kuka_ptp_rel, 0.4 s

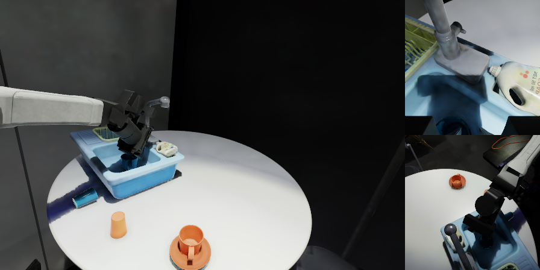R joints 8 142 129 -29 -9 -3, 620 116 85, 70 27 -66, 30 -95 -7, 25. Camera 193 -361 431, 82 44 -36, 52 -85 13

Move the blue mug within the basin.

PTP_REL {A1 0.00, A2 -0.34, A3 -0.83, A4 0.48, A5 0.00, A6 0.00}
GRIP(25.4)
